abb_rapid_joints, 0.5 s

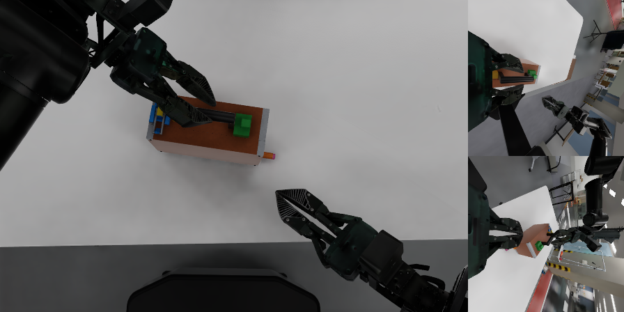R joints -25 -83 66 -138 -53 1 -12, 354 -91 179, 58 69 -43, 77 -64 0, 0. L joints -69 26 -63 -62 26 32 -88, 490 35 196, -36 -71 -60, -91 13 39, 35. Camera 303 -1 843, 17 -1 -98, 2 -100 2
T_ROB_R: MoveAbsJ [-25.3,-82.9,66.4,-138.1,-53.4,0.8,-11.6], vmax, fine, tool0;
T_ROB_R: g_MoveTo 0.0;
T_ROB_L: MoveAbsJ [-69.2,26.0,-63.4,-62.3,26.5,32.2,-87.6], vmax, fine, tool0;
T_ROB_L: g_MoveTo 34.7;

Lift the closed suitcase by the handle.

T_ROB_L: MoveAbsJ [-71.1,26.6,-63.5,-60.8,26.2,32.1,-90.0], vmax, fine, tool0;
T_ROB_L: g_MoveTo 36.3;
